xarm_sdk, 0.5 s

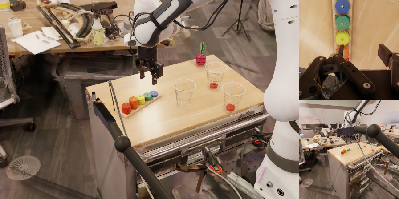R 584 179 138, 0 -1 -100, -92 -39 1, 64. Camera -492 669 913, 73 -34 -59, -42 -91 0
arm.set_servo_cartesian([584.3, 179.4, 138.0, 179.7, -0.6, -66.9])
arm.set_gripper_position(629)

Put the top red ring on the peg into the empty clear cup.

arm.set_servo_cartesian([589.4, 278.2, 73.5, 181.0, 0.1, -68.4])
arm.set_gripper_position(628)
